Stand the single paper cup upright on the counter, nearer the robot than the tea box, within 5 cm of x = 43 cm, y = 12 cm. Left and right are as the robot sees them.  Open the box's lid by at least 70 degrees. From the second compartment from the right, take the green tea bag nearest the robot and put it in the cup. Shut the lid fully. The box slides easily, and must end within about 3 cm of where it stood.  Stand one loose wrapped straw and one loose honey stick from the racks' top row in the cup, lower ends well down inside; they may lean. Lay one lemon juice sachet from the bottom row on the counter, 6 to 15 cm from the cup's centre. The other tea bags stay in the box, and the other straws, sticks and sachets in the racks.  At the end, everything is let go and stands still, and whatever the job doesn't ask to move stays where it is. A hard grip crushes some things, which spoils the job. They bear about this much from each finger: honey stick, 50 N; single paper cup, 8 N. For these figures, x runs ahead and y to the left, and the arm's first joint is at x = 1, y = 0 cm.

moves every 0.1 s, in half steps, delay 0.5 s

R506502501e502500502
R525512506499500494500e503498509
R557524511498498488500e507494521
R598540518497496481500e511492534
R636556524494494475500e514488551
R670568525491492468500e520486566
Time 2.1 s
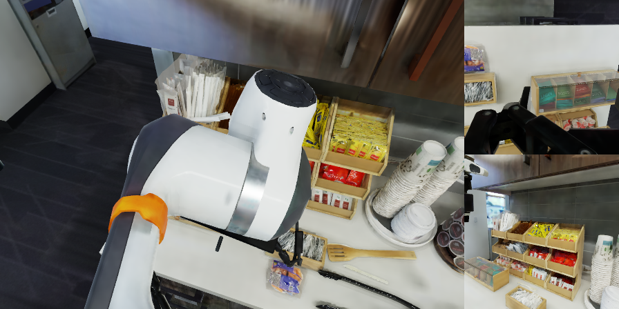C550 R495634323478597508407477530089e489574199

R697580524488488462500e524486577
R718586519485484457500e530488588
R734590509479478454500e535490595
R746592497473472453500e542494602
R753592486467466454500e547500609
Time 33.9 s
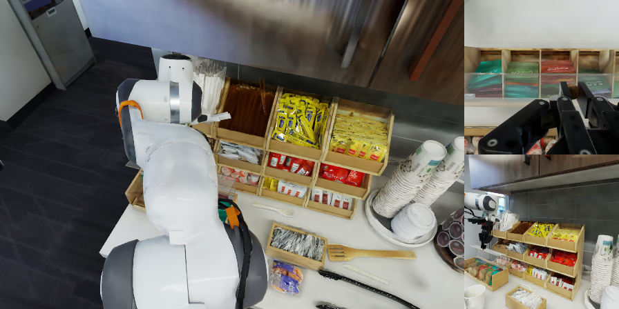C550 R460684385492596475405500530017e486603285

R492502462511458492523
R489492458518450491514
R495496453520446491513
R502506448520444491505
R511520447518444491500
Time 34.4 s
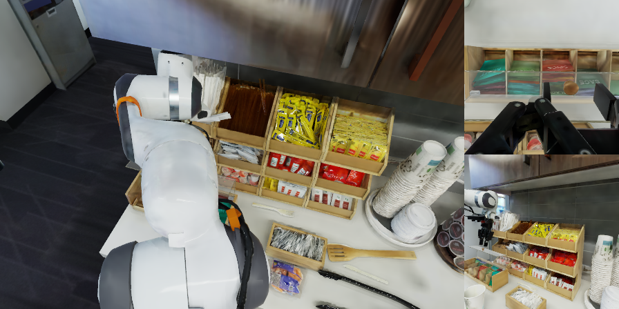C550 R461680384494597475403500526059e486600282

R515530446518444491500
R516534448520442491500
R514536448520442491500
R513532447520442491500
R511530447520442491500
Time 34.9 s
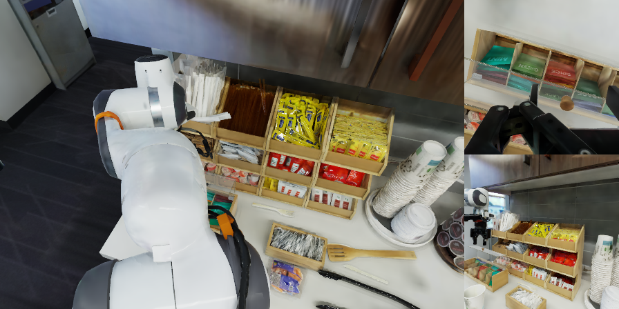C550 R460678378504598483400504500074e485592274

R510530449520442491500
R510528449520442491500
R508528453520442491500
R507528455520442491500
R505526456519442493500
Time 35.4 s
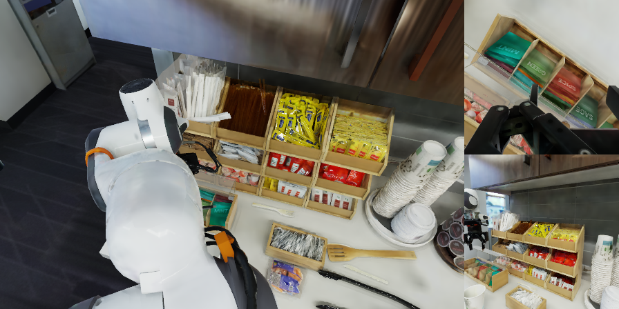C550 R463683371514599495406512468074e486583262

R505526458519442493500
R504526460519440493500
R506524462519440493500
R506526464520442491500
R505528466520442491500
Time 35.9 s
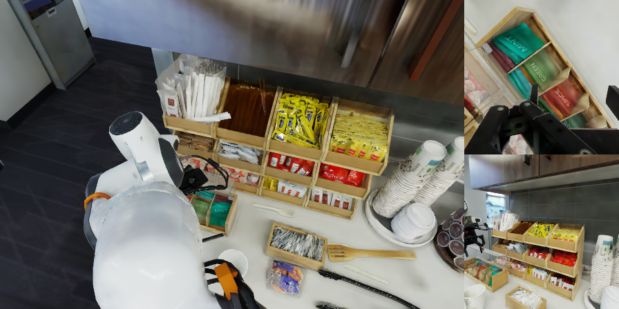C550 R466689363520597512424523439074e488577250

R504536474522446491500
R503544480522448491500
R502550490521460493500
R498552498521470495500
R492556509518480499500
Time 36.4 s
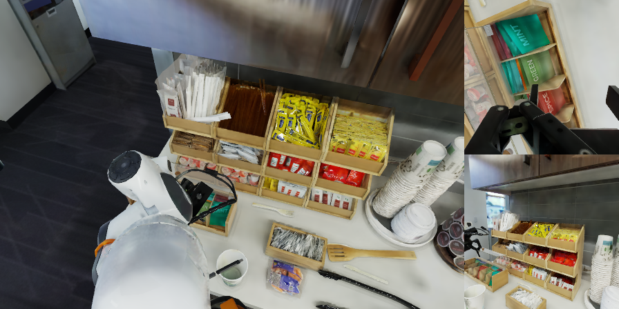C550 R468694357519594529449535421074e490574243

R487560518516488501500
R484566526516492503500
R482566534516494503500
R483568546514494504500
R482564552509494506500
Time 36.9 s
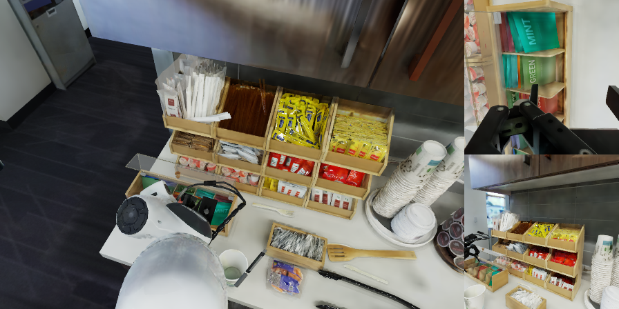C550 R472702354519587545472549417074e491574243

R482560552505494505500
R479550545503494507500
R480542539501494506500
R480536533499494506500
R481530529497494506500
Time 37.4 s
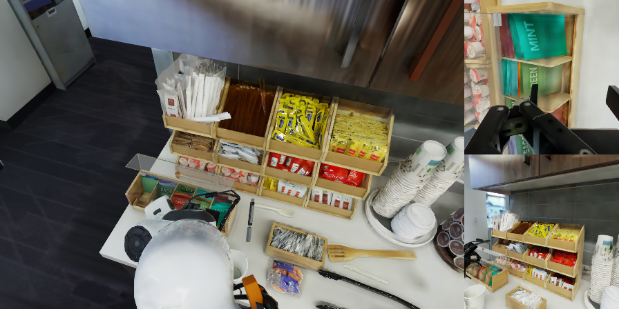C550 R475711358521581555475558423074e491577252

R480528525497494506500
R480528523497494506500
R480528521497494506500
R483528519497494506500
R481526515497494506500
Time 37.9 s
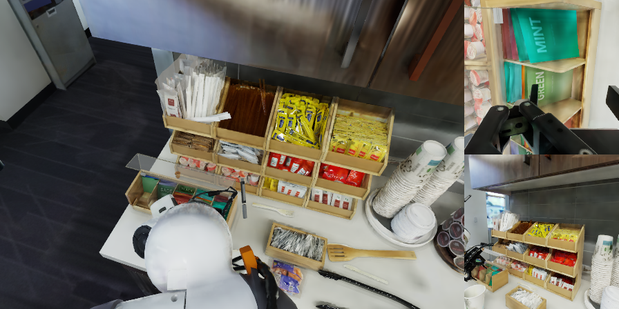C550 R476716365521580556475560424074e491581260

R480522511497494506500
R479520507497494506500
R479518505497494506500
R479518503497494506500
R480516501497494506500
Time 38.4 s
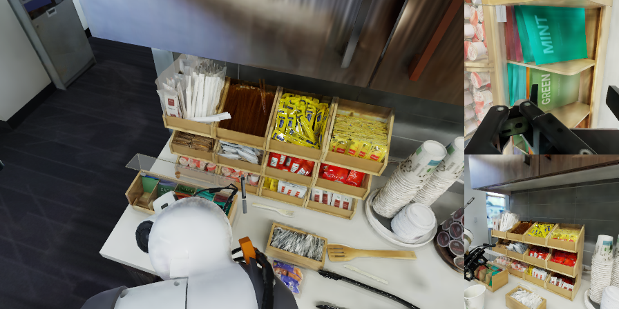C550 R476718368521580556475560424074e490583263

R480516501497494506500
R486512502497496506500
R492506501
hold
hold
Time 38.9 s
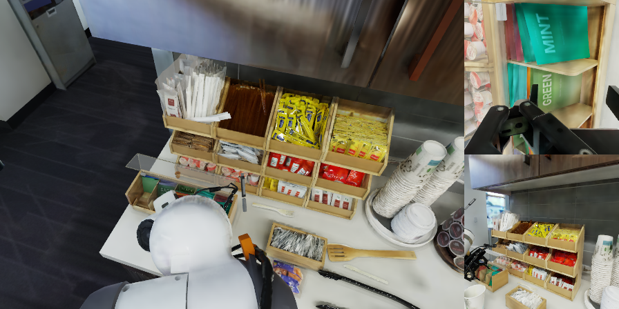C550 R476719369520580556476560424074e490584265

R502496498
R502496498
R502496498
hold
hold
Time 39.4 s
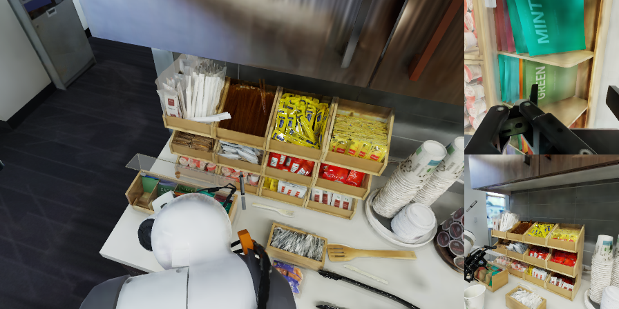C550 R473721369517581556476558422074e490585266

hold
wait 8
R501502496
R503504507
R505504517
R507506530
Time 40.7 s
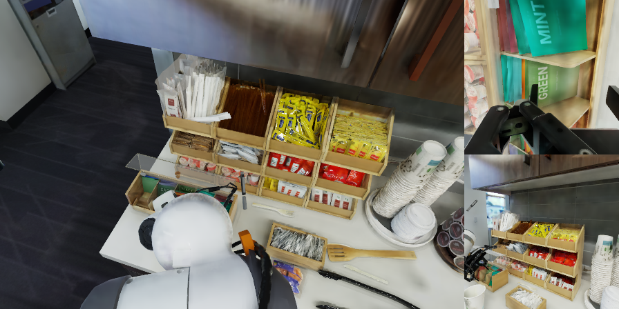C550 R474720369517581556476558423074e490585266

R508508540
R506514537
R503522533
R500530528
R500534526
R500536526
R500538526
R498534522
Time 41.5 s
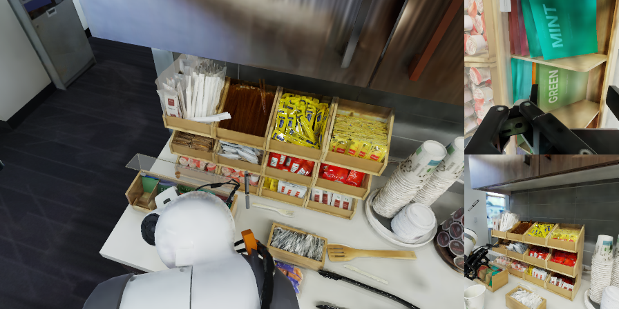C550 R476720372518581556476559423074e491586267

R497530520
R495524515
R496520514
R493512505
R490508498497500504500
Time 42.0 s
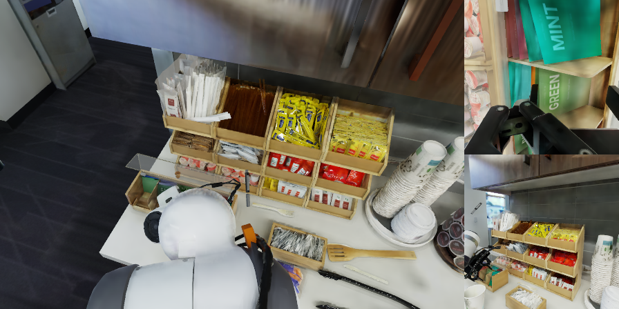C550 R476723374518581555475558422074e491588270

R486504486491500505500
R486498475487502506500
R486494463483500505500
R487490455483500505500
R492488460485498504460
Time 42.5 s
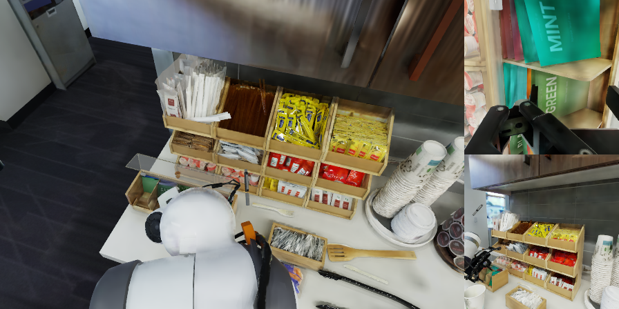C550 R476725374518582555476558422074e491589271

R495488469488498502460
R499488480489500502460
R500490486491500503460
R500492488492500501460
R500492488492500501460
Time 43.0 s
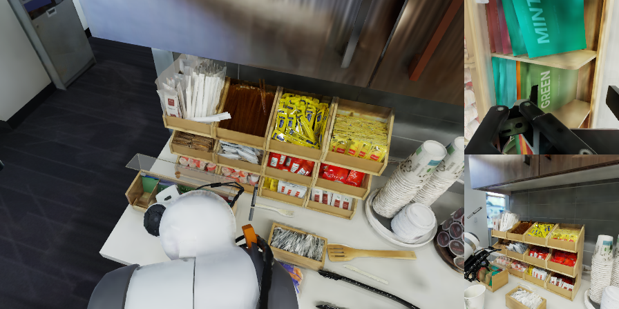C550 R473724370515587547473550417070e491587269

R500496488494500499466
R502498490496500497475
R502502490496500497484
R501504492496500497494
R500490488
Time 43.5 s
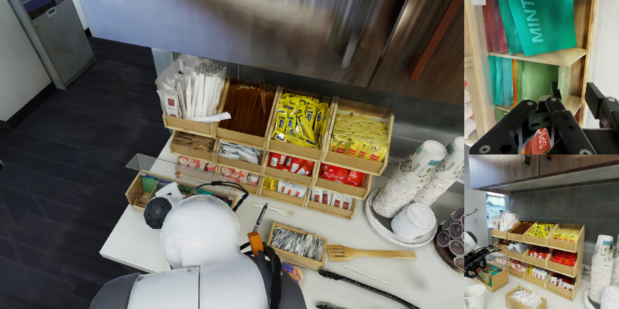C550 R473721368513589543473545415025e493585266

R499478482
R496458473
R497444467
R498432461
R499426457
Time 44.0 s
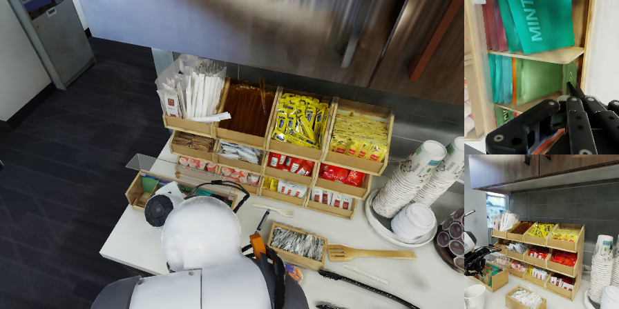C550 R472721368512590543473544414001e493584265

R502446464
R504468472
R507488481
R508502487
R507506493
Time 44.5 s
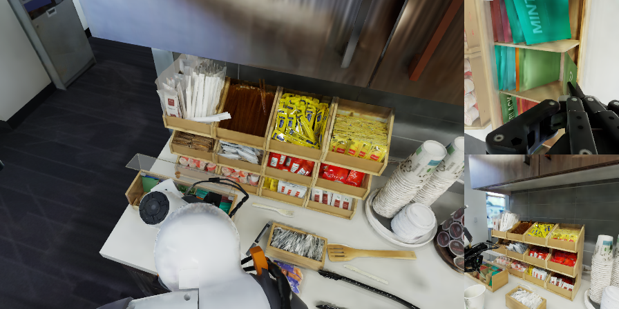C550 R470711364511590542473544414000e493580258

R503504496
hold
hold
hold
R499498504
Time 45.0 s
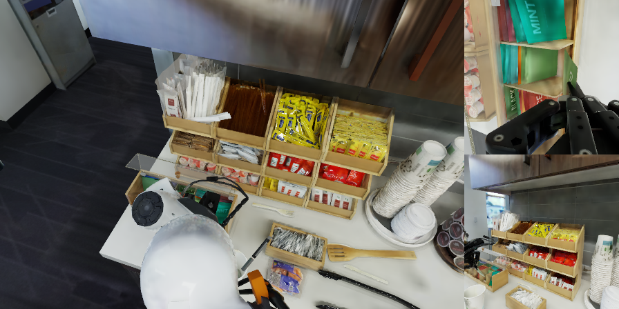C550 R471707361512590542473544414001e493577252

R501498504
R501498504
R501498504
R499498504
R499498504
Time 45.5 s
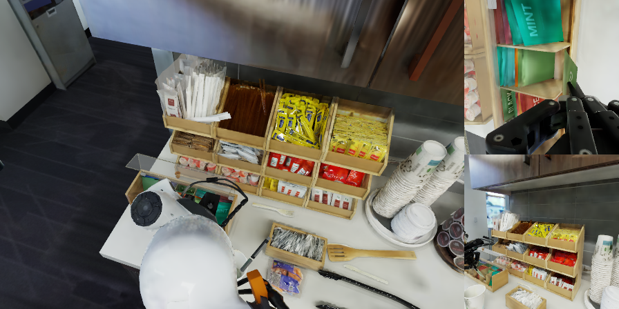C550 R471708360513590541473543414001e493577252

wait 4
R499484484495504503499
R497466467491510507499
R500448447487514508499
R507436432484516510499
R527434421482518513499
R544436418477522515499
R563446421475526518499
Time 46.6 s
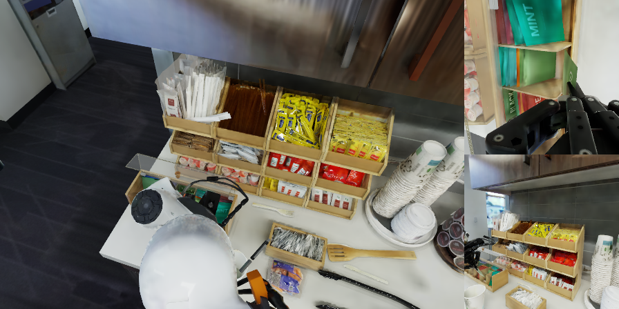C550 R471707360513591540472542414001e492577250

R577456427472528520499
R583466434471530520499
R587474439470530522499
R586478445470532522499
R583480451470532522499
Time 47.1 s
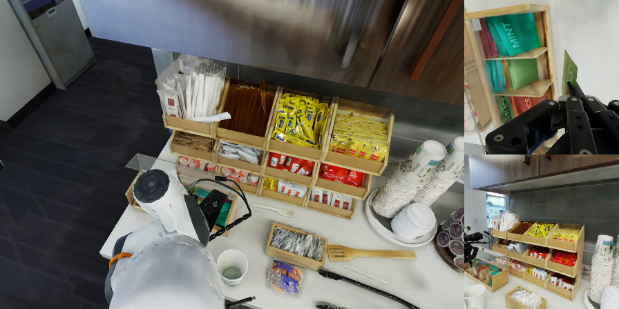C550 R473697351508596526458527414001e491573238

R560484469479522515499
R555488474482520513499
R549492475482520513499
R549494473482520513499
R541496484486516510499
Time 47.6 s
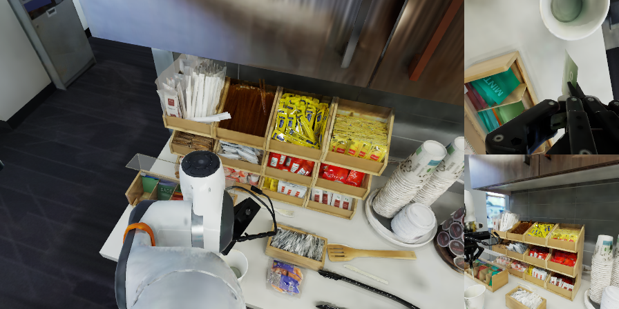C550 R489691337497600503438500422001e493571228

R538498488489514508499
R534500491489512506499
R532502493489512506499
R531502495489512506499
R531504499491510505499
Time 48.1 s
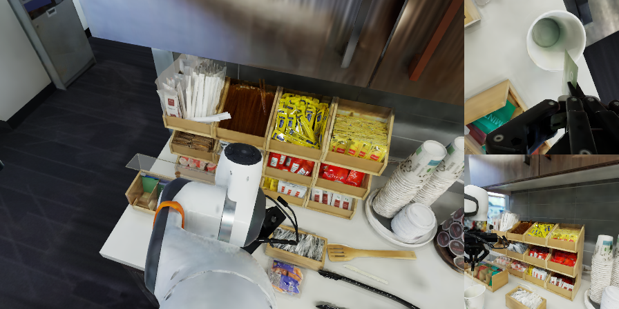C550 R497689330488599492430486430001e495571228

R531504499491510505499
R529504499491510505499
R529504499491510505499
R524504502493508503499
R519504505496506501499
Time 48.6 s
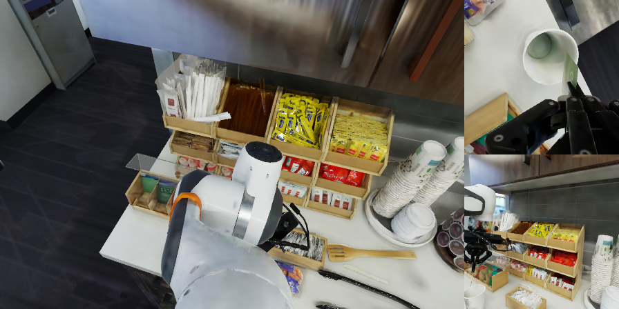C550 R501688327483598487427479435001e496571228

R517506507
R515506508
R515506508
R515506508
R513504506
